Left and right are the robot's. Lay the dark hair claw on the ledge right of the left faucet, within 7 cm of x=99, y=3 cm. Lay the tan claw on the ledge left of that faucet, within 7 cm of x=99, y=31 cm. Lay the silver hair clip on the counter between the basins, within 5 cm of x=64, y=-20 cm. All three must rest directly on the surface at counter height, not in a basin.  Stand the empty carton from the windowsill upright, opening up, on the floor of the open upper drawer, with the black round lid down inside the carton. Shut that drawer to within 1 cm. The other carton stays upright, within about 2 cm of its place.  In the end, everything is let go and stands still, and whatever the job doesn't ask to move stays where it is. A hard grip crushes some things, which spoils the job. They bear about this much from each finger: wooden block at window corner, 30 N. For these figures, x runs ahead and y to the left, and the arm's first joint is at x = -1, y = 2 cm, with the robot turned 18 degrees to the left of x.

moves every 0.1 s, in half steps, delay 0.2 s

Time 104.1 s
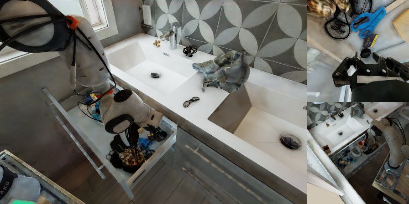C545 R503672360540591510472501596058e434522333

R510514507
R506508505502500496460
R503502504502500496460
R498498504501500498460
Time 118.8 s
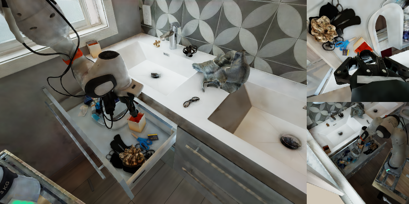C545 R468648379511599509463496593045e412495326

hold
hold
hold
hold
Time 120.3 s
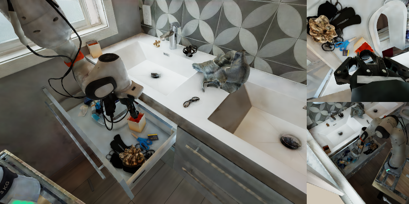C545 R468651379512599509464496593045e413497327

R506514505
R506516505
R506512505
R505510504
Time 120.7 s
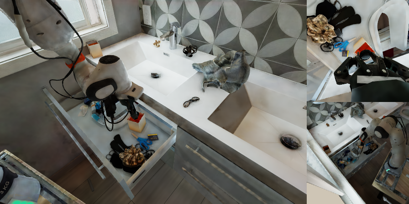C545 R468653379512599509464496593045e414499329

R505506504
R505502503
R505500503
R505500503
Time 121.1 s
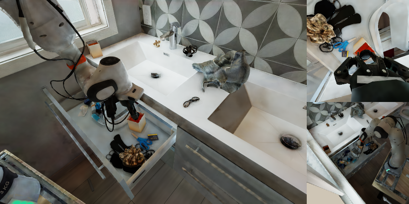C545 R469654379512599508464496593045e414500329

R504500502
R502506501
R500512500
R498514499
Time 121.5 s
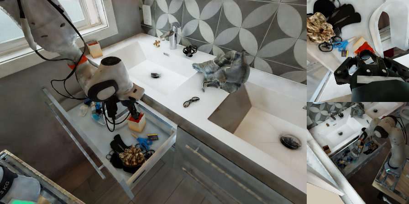C545 R469654380512599509464495593045e415500329

R499518502
R499520502
R499516502
R502518501
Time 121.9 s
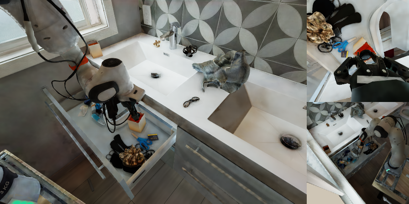C545 R469656380511599509464495593045e416501330

R502518501
R502516501
R502518501
R501518503
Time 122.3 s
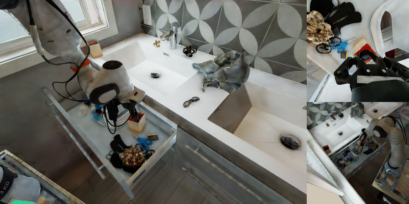C545 R469659380511599509464495593045e418503331

R501518503
R501520503
R502520501
R502518501
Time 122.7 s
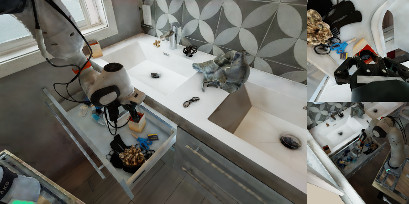C545 R469661380511599509464495593045e419505332

R504520502
R503520504
R501518503
R501514503
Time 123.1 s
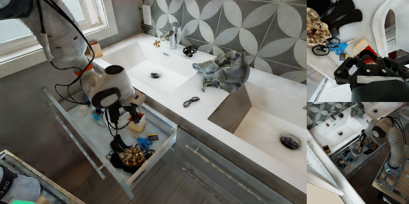C545 R469664380511599509464495593045e420507333

R502508501
hold
hold
hold
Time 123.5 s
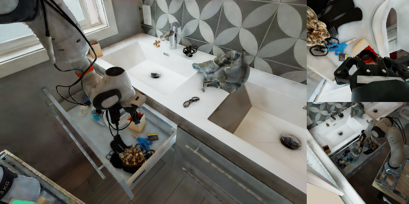C545 R470665380511599509464495593045e421508333

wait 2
R498502499498500499514
R498502499498500499505
R498502499498500499505
R496502498
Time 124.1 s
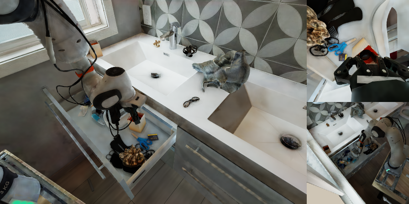C545 R470665380511599509464495593048e421508333

R496502498
R496502498
R496502498
R496502498
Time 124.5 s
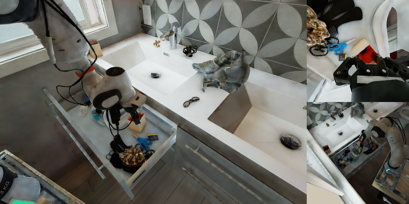C545 R470665380511599510464495593050e421508333

R496502498
R496502498
R496502498
R496502498
R496502498498500499483
R496502498498500499483
R496502498498500499485
R498500499498500499494
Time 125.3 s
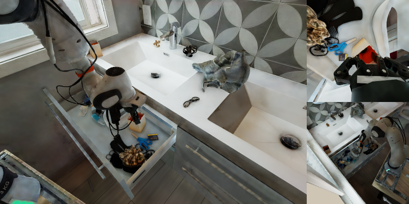C545 R470666380511599509463495593038e421508333

hold
hold
hold
hold
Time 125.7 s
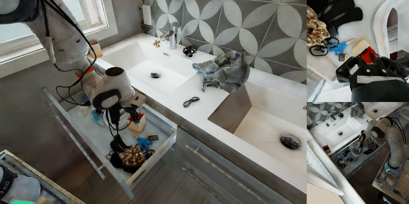C545 R470666380512599509463496593032e420509334

hold
hold
hold
hold
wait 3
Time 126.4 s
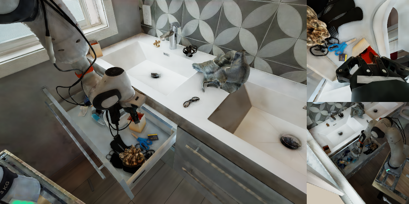C545 R470666380512599509463496593032e420509334

R496476498500500500468
R493452497500500500468
R484428492500500500471
R473408487502500501480
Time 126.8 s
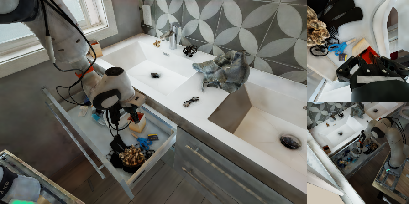C545 R470665380512599509464496593025e420508334

R446384474501498503488
R425368462
R401360457500496504500
R416392462
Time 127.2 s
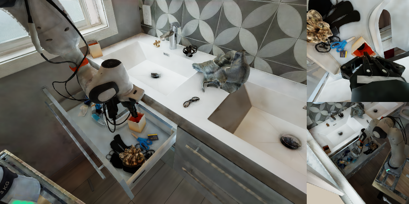C545 R468653380513599509464496593001e413499329

R406392461502496505500
R406414465501488507500
R403424471498482508500
R400432478498476508500
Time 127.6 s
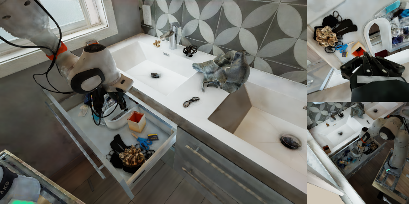C545 R456638378510599510462494592001e403488319

R423448480499480506500
R424452483500480504500
R420454486498478504500
R410452490496474505500
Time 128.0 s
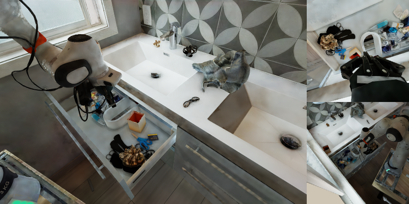C545 R444631377505599510454493589001e396482310

R422458491498478504500
R421456493498478504500
R419454492497478501500
R411452490497474501500
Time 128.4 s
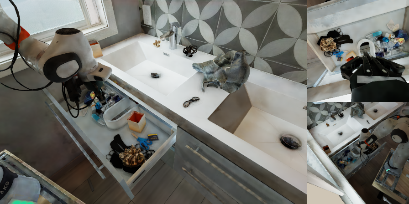C545 R433627378502600508446494584001e393479304

R427458491497480501500
R423460489497480501500
R422462487496478498500
R413462487496476498500
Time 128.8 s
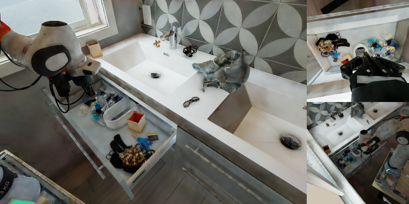C545 R421622378499600506437494578001e389477298

R429468486496480498500
R426474482499482497500
R424478479500484496500
R413482473498484495500
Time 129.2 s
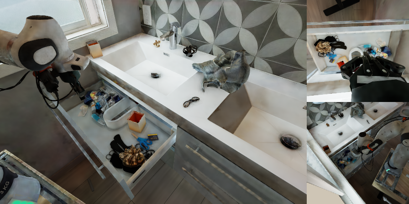C545 R409618378497600504430496571001e385475293

R429484477498488495500
R428488474501490494500
R427492471501490494500
R418496467501488494500
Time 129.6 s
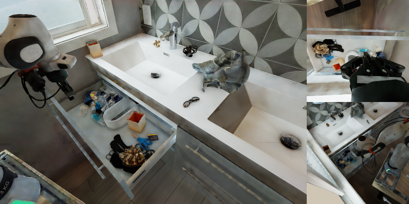C545 R397617376498600502426497567001e383475289

R436496471503490495500
R433498472503490495500
R431500473505490494500
R420502472505490494500
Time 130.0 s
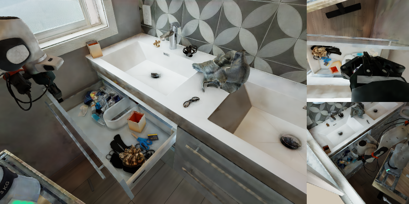C545 R385618373499600501423499563001e380475286

R435500478504492495500
R445522485506492496500
R458542491506492496500
R470542494506494496500
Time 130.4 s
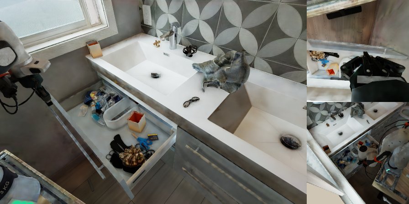C545 R374619370501600500420501560001e378475285

R485556499504496497500
R497558507
R506558512
R507554512
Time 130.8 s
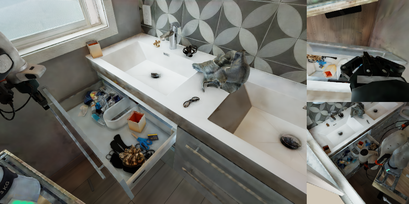C545 R370624369502600501419500559001e378475289

R507538512
R506530514
R505524518
R506522520
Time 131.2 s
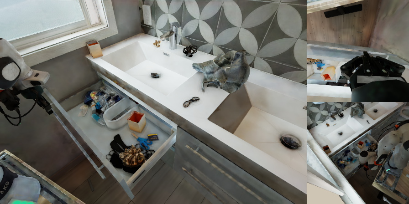C545 R371631368502600501419501559001e379476298

R507522519
R505522518
R505522518
R506520516
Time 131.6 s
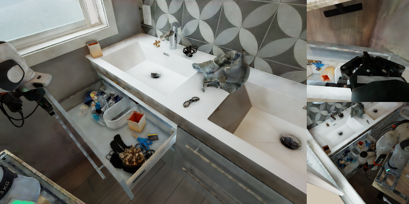C545 R371635369502600501419501559001e379477302

R506514516
R506510516
R504504515
R504502515
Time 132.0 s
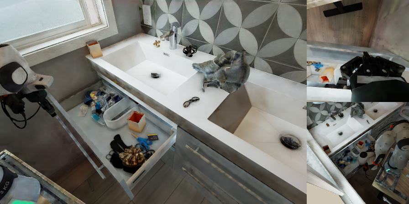C545 R372637369502600501419501559001e380478305

R503500512
R503500512
R502502510
R501502507
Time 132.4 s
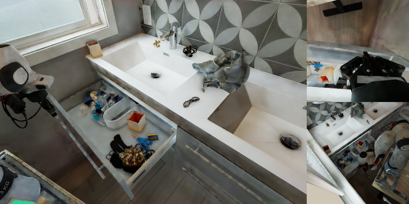C545 R372637370502600502419501558001e380479306

R498502504
hold
hold
hold
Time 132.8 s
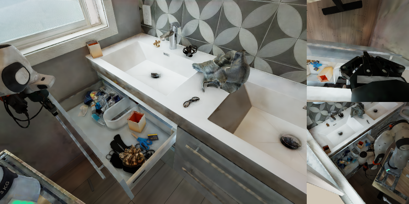C545 R372637371502600503419500558001e381479307

hold
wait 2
R518500518504500502500
R535500537508500506500
R554502557513500506500
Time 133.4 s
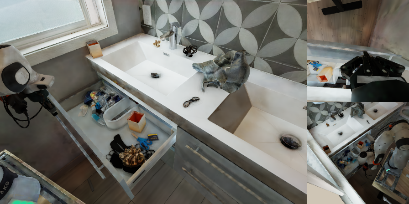C545 R372637371502600503419500558001e381479307

R567504568513500506500
R560504565511500505500
R568502575513500504500
R572502581515500501500
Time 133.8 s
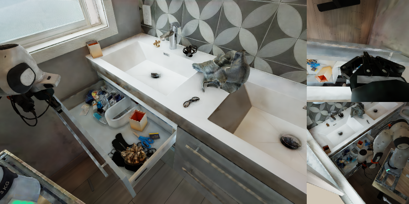C545 R378637377500600508420495559001e384480310

R561502567513498500500
R564502571514498498500
R566502574514498498500
R557502565512498497500
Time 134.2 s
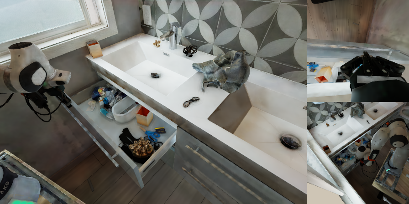C545 R386637386499599514421491560001e387482314

R564502573513498495500
R573502580516498494500
R562502570513496495500
R570502576519496493500
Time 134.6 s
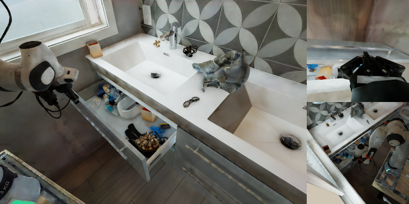C545 R393638394500598519421488561001e390484318

R574502580523496489500
R564502569520496490500
R568502575522496486500
R573502580523496484500
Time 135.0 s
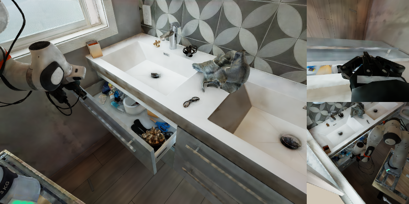C545 R401638402502596528422484560001e393487322

R561502567520494487500
R567500572521494484500
R573500578522496482500
R564500569519496483500
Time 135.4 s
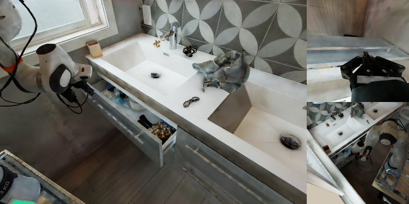C545 R409638410506593537421482559001e394491328

R564498569519498480500
R563498566517500479500
R559498562510502478500
R554496557506502478500
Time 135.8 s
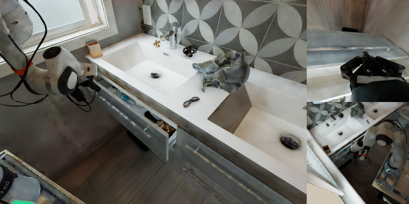C545 R415638417511589545420481557001e394495332

R552496554502502483500
R551494551502500487500
R541494540500498491500
R543494536500498491500
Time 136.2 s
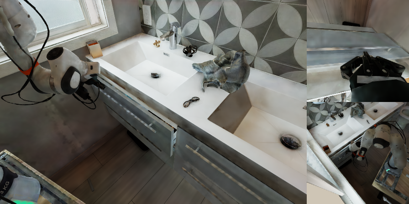C545 R421638424518586547420484559001e391498337

R542494533499498493500
R541494531499496493500
R536494526498496495500
R534494525498496495500
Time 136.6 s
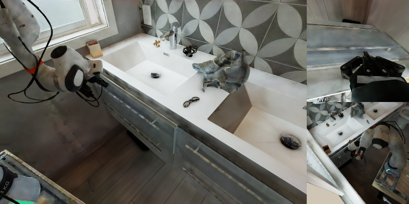C545 R423638427519586547421485559001e392500338

R533494525498496495500
R533494525498496495500
R533494525498496495500
R530494521498496495500
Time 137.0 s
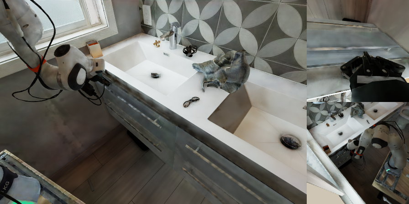C545 R426638430519586547421485559001e393500339

R526494519498496495500
R523496516498496495500
R521496512498496495500
R521496512498496495500
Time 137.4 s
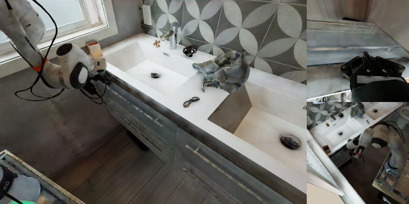C545 R427638431519586547421485559001e393501339

R521496512498496495500
R521496512498496495500
R521494512500496496500
R521494512
R504482495
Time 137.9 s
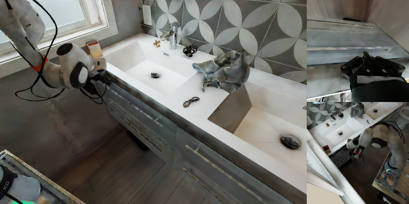C545 R427638431519586546420486559001e394501339

R488470479
R463444449497498496500
R438420417494498499500
R419402387488498503500
